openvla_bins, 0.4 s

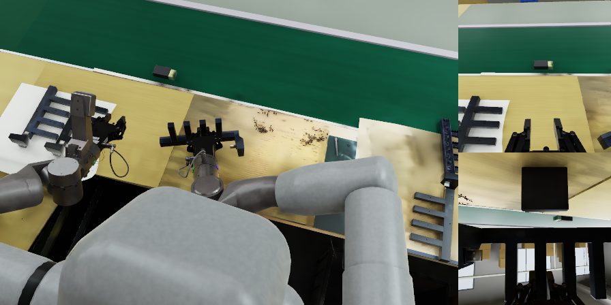R -67 -55 1013, -9 -60 79, -100 9 -4, 14. L -295 -86 1005, 19 -56 81, 98 19 -9, 32. Camera 1025, 0 -45 -89

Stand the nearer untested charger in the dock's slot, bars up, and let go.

122 135 136 133 122 124 0 128 128 128 129 128 128 118
